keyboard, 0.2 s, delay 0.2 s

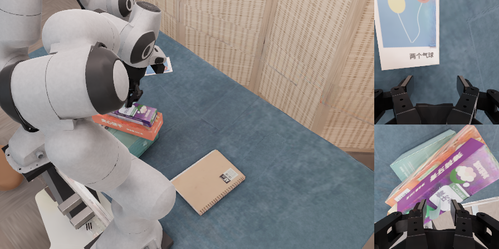R -190 907 834, -28 95 -15, 46 0 -89, 36. L -217 1083 1191, 9 91 -41, 19 -42 -89, 62. Camera 1131, 0 78 63, 100 -1 0

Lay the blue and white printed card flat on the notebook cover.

R> r12 z5 L> x1
